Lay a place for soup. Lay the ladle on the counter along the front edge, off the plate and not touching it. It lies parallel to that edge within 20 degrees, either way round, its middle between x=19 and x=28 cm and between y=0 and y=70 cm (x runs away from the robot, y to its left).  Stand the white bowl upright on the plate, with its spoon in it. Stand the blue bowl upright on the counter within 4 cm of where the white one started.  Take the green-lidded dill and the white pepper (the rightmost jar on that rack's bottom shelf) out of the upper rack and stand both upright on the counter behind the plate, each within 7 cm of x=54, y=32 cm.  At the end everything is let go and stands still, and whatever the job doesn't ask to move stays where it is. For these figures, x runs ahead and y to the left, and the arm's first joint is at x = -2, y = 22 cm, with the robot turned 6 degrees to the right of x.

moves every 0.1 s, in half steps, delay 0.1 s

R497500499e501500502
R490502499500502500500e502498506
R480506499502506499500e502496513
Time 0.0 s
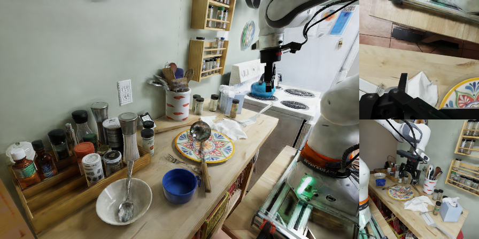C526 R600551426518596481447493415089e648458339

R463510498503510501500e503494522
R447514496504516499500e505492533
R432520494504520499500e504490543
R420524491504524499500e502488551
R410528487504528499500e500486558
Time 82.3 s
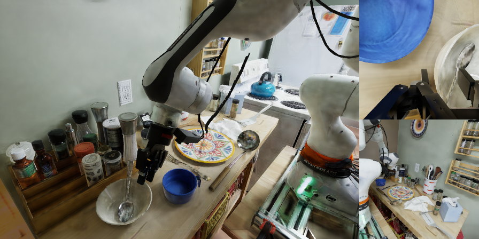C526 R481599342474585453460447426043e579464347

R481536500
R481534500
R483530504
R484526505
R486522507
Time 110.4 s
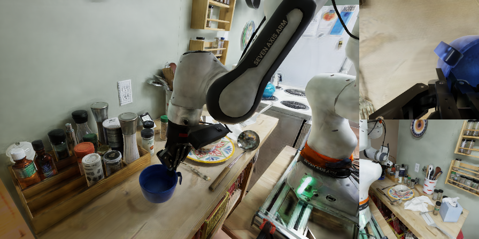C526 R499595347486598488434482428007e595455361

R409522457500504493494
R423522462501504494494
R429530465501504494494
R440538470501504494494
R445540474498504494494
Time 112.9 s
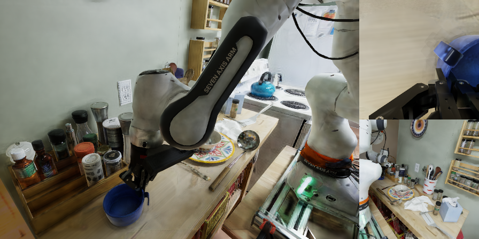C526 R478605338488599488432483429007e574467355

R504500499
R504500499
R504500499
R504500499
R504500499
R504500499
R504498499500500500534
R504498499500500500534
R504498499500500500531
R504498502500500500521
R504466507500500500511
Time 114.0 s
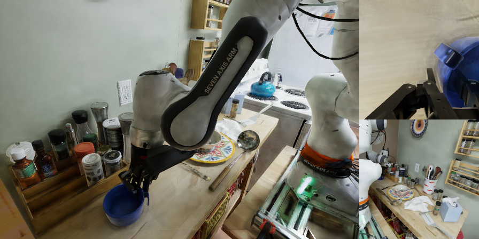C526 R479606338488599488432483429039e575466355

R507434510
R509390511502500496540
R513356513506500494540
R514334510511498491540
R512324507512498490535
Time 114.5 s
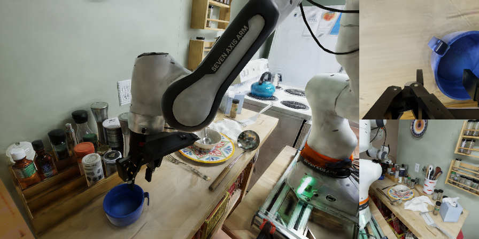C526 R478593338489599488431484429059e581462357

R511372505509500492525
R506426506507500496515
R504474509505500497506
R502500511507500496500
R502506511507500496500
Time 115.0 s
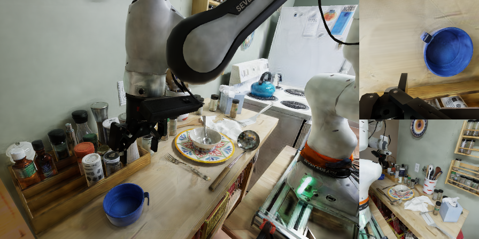C526 R480573338491599490431487429089e591457359

R501506509507500496500
R499502506
R497500502
R493498500
R493498500
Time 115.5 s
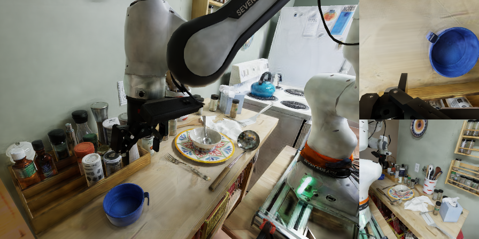C526 R480574339493600493431490428089e591457359

R496498501
hold
hold
hold
hold
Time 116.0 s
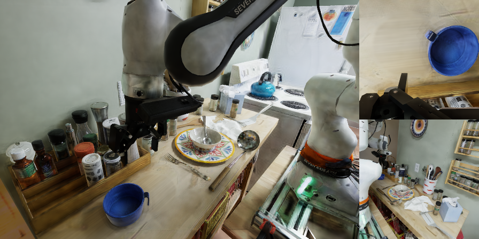C526 R480574339493600493431491428089e590457359

hold
hold
hold
hold
hold
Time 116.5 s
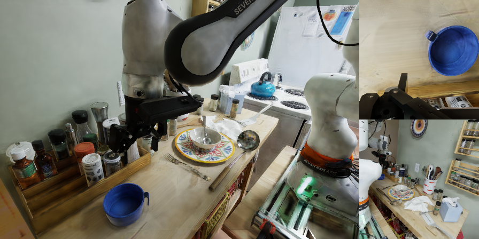C526 R480574339493600493431491428089e590457358

hold
hold
hold
hold
hold
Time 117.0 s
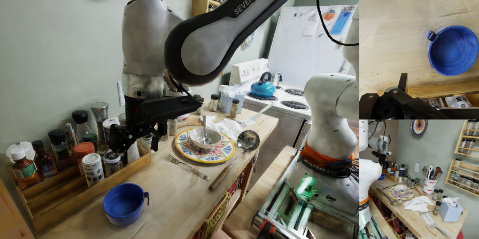C526 R480574339493600493431491428089e590457358

done
